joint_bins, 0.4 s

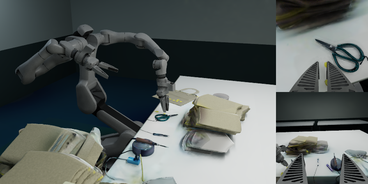R joints -136 -30 103 -167 135 -57 -37, 352 -334 385, 93 0 -38, -1 -100 -3, 119. L joints -7 18 112 -63 -145 53 42, 591 51 30, 17 -5 -98, -31 -95 -1, 25. Camera 997 -1668 808, -32 88 -34, 94 34 0

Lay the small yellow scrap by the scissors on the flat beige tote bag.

128 128 128 128 128 128 128 253 131 125 128 131 129 127 127 53
